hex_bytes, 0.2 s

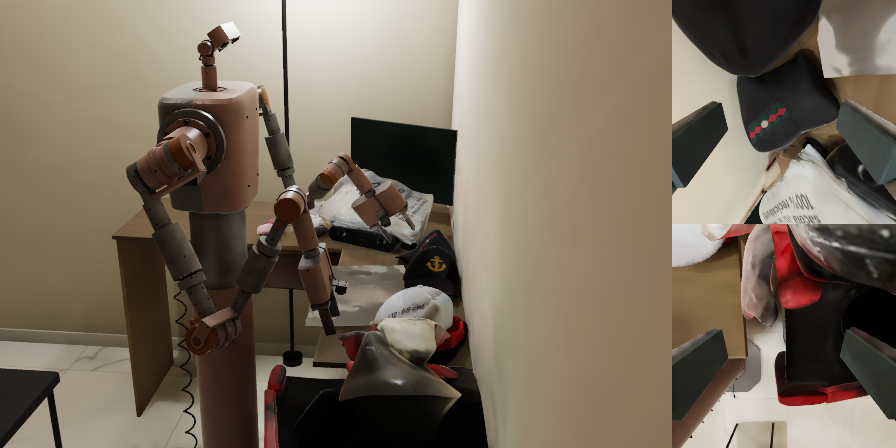R -9 722 1360, 27 96 -5, -10 -2 -99, 78. L 198 750 1985, 60 80 8, -79 56 25, 78. Camera 873, 0 34 94, 100 0 0

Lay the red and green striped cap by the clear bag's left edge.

8008008008008008000007F68077FF8067FD7F8000
